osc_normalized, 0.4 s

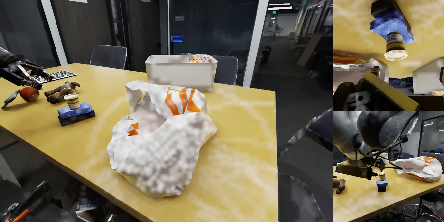R 421 343 154, 46 -63 -62, 82 57 3, 83. Camera 70 -296 333, 81 37 -46, 41 -91 -1

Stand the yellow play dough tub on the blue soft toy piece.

[-0.003, -0.001, -0.002, -0.006, 0.005, 0.002, -0.99]
